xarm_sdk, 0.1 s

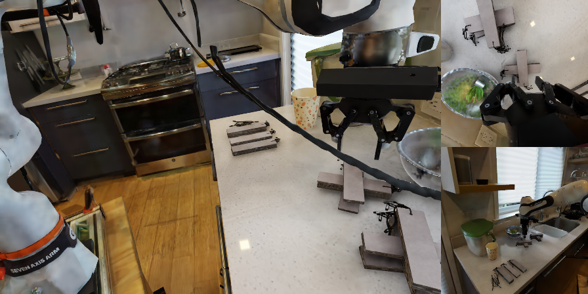R 621 -272 92, 0 0 -100, -50 87 0, 59. Camera 241 -516 369, 33 80 -49, 87 -46 -17
arm.set_servo_cartesian([621.5, -271.6, 92.0, -179.8, 0.2, -150.1])
arm.set_gripper_position(573)

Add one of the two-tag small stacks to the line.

arm.set_servo_cartesian([615.9, -274.6, 73.3, -179.8, 0.1, -150.1])
arm.set_gripper_position(569)
